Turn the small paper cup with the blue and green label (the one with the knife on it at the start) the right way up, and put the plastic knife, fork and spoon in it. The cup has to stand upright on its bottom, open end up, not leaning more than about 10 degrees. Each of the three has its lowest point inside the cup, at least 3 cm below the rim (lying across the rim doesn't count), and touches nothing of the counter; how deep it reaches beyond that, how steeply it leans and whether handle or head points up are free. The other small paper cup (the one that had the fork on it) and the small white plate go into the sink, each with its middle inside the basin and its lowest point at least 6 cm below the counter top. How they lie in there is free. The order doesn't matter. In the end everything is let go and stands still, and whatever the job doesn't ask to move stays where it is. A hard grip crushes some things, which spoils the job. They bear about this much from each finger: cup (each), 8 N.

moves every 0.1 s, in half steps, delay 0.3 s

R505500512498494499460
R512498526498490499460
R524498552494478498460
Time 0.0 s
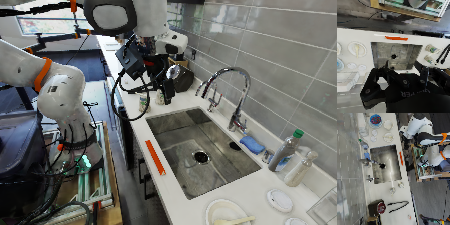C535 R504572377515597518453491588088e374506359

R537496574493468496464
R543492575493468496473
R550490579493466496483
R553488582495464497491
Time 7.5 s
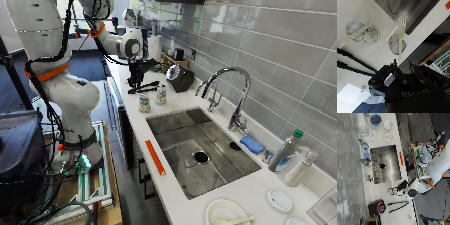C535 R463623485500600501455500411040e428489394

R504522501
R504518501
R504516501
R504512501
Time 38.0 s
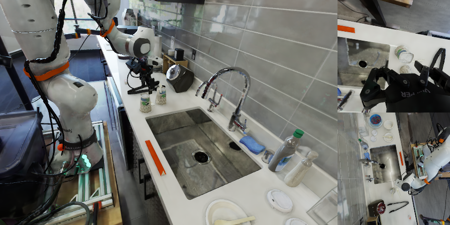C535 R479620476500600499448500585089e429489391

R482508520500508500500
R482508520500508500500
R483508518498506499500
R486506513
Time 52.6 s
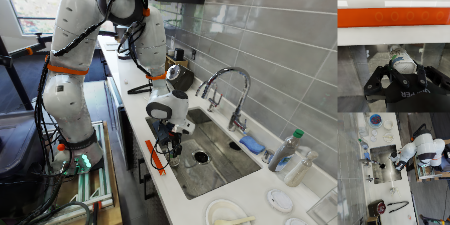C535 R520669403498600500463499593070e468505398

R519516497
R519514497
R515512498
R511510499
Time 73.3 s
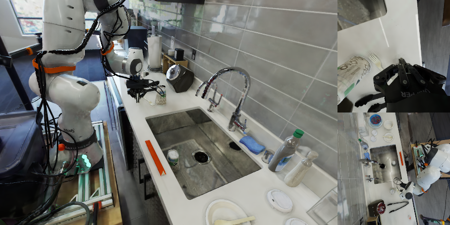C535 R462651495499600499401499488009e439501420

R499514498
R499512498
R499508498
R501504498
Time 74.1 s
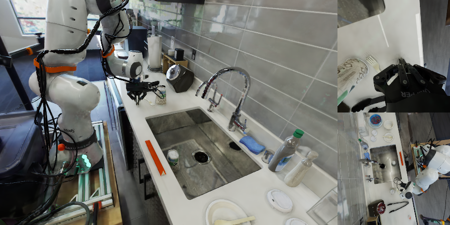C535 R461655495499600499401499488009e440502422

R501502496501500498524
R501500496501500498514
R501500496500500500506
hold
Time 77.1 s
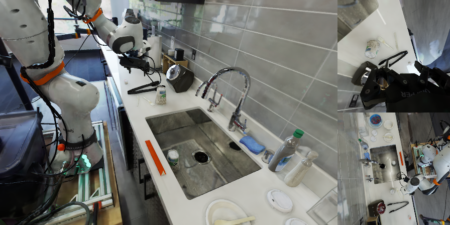C535 R463600498497590544401490512089e420488379

R482492497496610573500
R486500498492624580500
R487500501491630584500
R489498501491632584500
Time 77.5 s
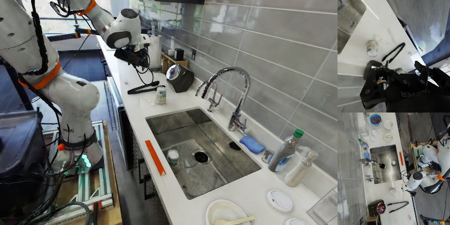C535 R462591496496585552411474537089e415488370

R489494503490634586500
R488492505490634586500
R488490507492636587500
R487488509492636587500
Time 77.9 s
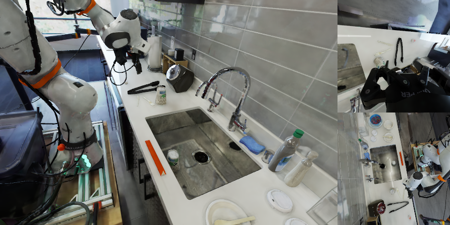C535 R462592496496586552468450581089e411488371

R487488509492636587500
R487488509491636589500
R501488511499596568500
R516488510505558545500
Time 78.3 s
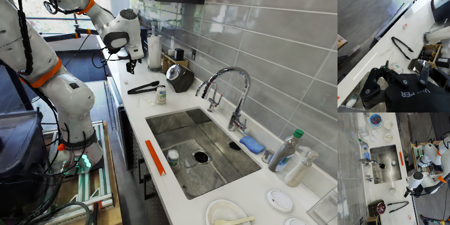C535 R462592495497586551547456576089e407489373

R543490509514530533500
R565492511522520528500
R576494511525514525500
R585498514525510523500
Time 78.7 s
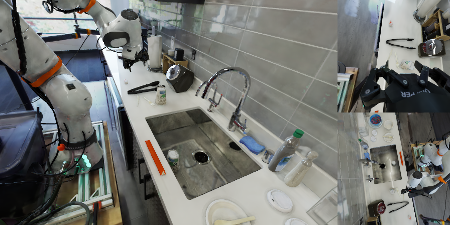C535 R465592495497584553587476543089e405489374

R586498520527508522500
R589496525529506522500
R563494527522502518500
R567496528524504519500
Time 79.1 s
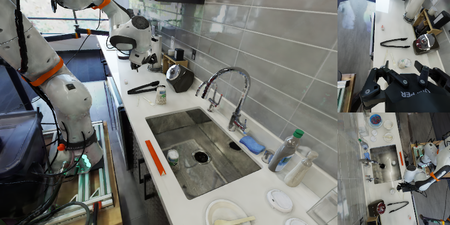C535 R477591492496577563593479532089e410488376

R573494529526504519500
R582496525530506520500
R583520523534508521500
R576544524539508525500
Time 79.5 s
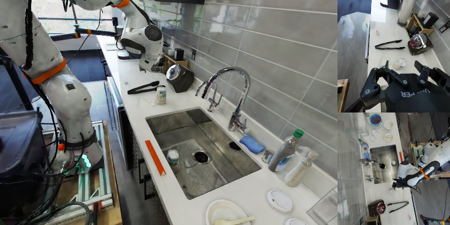C535 R488591492494569572595483525089e417488379

R556546525532504521500
R539564527528504520500
R524572529528502520500
R513582530532502521500
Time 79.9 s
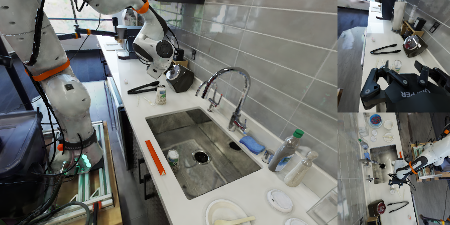C535 R498594492492557582598488518089e426488384

R512562526525502517500
R517568523525504517500
R517570523527504517500
R515578522530504518500
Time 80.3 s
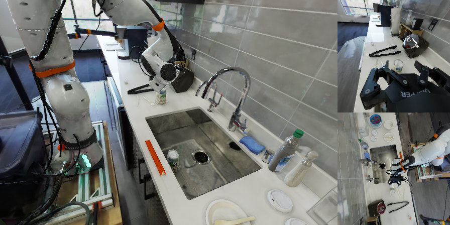C535 R500605493489545589599495515089e438490392

R518564519525504515500
R520564520523504514500
R519556522523504514500
R517550521523504514500
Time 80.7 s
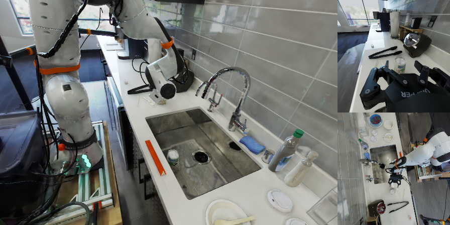C535 R500616493488535593599500512089e449495398

R516548519521502514500
R514542516518502511500
R516532517516502508500
R514524516514502508500
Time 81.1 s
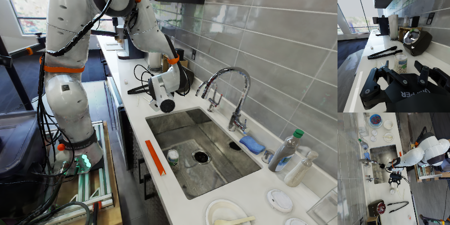C535 R500625493488526596599505511089e459501404

R514518516514502508500
R512516516513502507500
R512516516513502507500
R511516513513502507500
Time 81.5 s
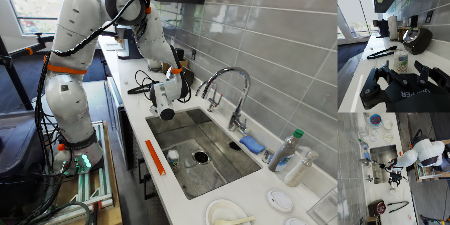C535 R500630494488521597599508510089e466506407

R511512513511502507500
R511506513509502504500
R511502513509502504500
R509496515509502504500
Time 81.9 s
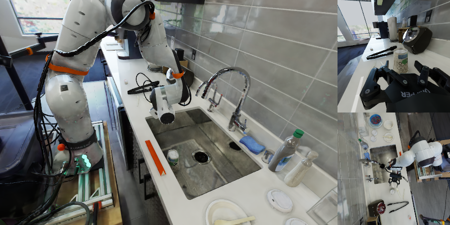C535 R501633494488518598599510510089e469509408

R509496513507502504500
R507496512507500504500
R506498510505500503500
R504500507
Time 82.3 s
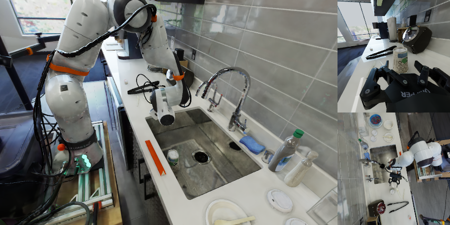C535 R501634494489517598599510510089e470511409

R503500505
hold
hold
hold
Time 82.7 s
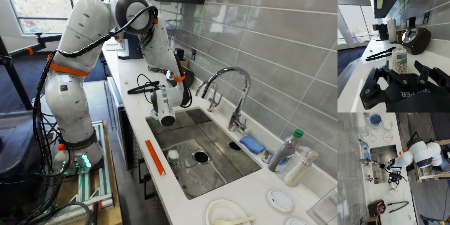C535 R502634495489514598599511510089e471512409

hold
hold
hold
hold
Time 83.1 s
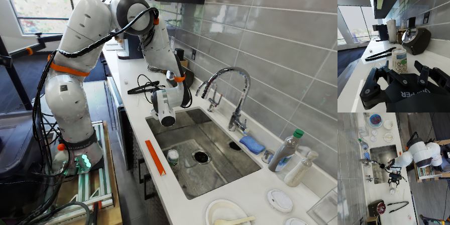C535 R502634496489514598599511510089e472512409

R498500508
R496500515
R494502538
R494508554
R494512546
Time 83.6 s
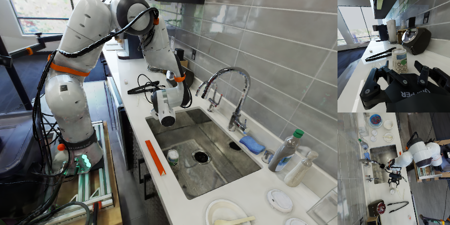C535 R502634496489514598599512510089e472512409

R494520548
R494524546
R495524544494500498500
R494524540494500498500
